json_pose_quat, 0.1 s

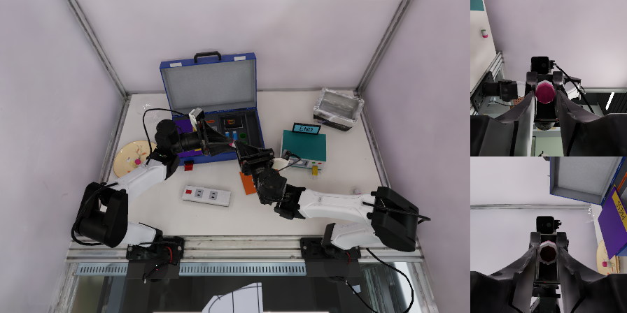R 256 1 273, 97 25 0, 0 -1 -100, 23. L 272 39 273, 26 -97 0, 1 0 100, 23. Camera -179 -3 962, 50 3 -86, 0 -100 -3
{"right": {"position": [0.256, 0.001, 0.273], "rotation": [0.556, -0.560, 0.431, -0.438], "gripper": 0.023}, "left": {"position": [0.272, 0.039, 0.273], "rotation": [0.700, 0.702, 0.097, 0.089], "gripper": 0.023}}

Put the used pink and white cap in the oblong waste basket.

{"right": {"rotation": [0.557, -0.559, 0.431, -0.437], "gripper": 0.000}, "left": {"gripper": 0.040}}
